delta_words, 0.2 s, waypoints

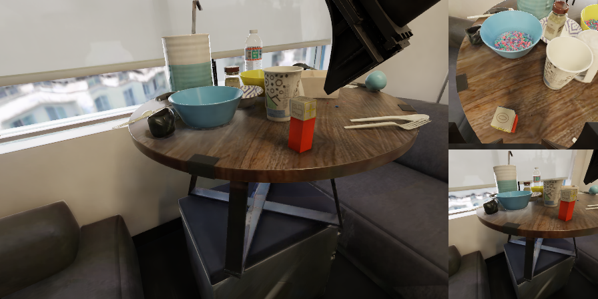R 171 76 337, -53 65 54, 71 -1 71, 50. Camera 189, -3 47 88, 100 6 0

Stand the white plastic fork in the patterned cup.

R right 21 down 17 away 3 tipnear 7 ccw 14 tipright 8 close 3
